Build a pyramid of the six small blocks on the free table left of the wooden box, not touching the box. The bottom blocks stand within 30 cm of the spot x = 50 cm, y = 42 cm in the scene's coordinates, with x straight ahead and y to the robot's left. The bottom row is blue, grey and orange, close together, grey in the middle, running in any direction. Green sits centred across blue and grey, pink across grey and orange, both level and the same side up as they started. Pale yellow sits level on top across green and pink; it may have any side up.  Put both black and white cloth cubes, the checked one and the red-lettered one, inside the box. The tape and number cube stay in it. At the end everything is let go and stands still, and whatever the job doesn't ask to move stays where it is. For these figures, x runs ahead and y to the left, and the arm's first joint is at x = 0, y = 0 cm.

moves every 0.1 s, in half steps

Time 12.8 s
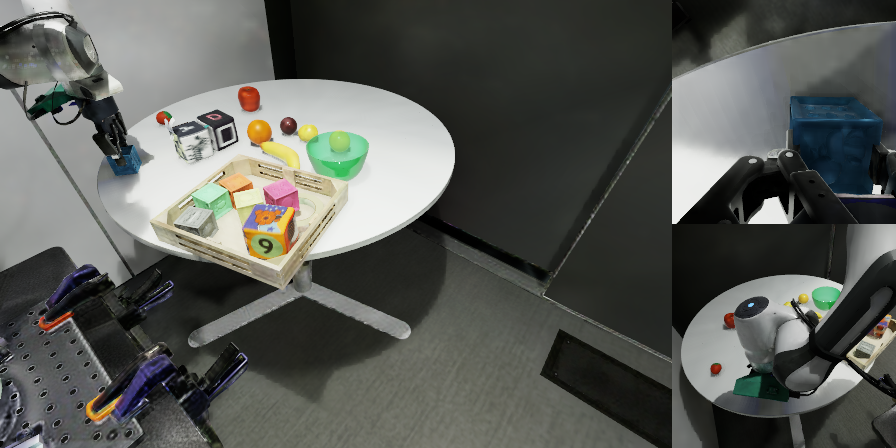C541 R357612442501600501477499597048e387474352

R525444472499464502490
R539440456497454501490
R553456438497450501490
R556472431497450501490
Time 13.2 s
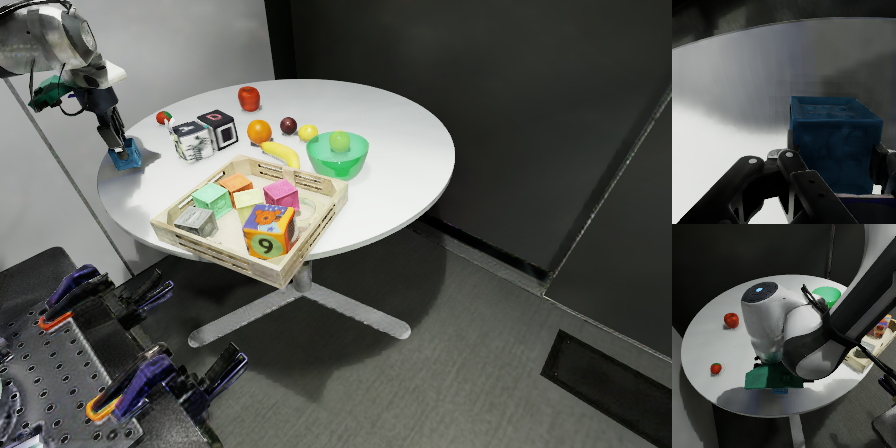C541 R363606438501600501460499592048e390468348

R540486443497460501490
R526500455498464504490
R517510466500468504490
R512514472500470504490
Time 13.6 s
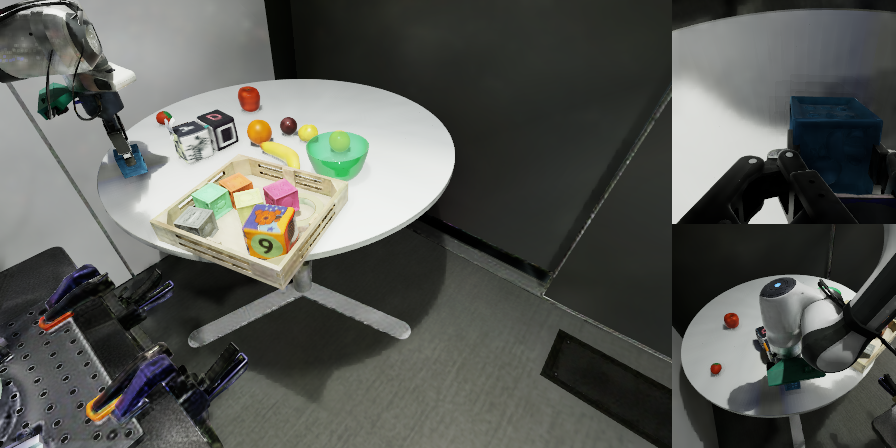C541 R368607430502600500447501584048e393465345

R511514479500474504490
R505512489502480505490
R498512499503486503490
R494512504503490503490
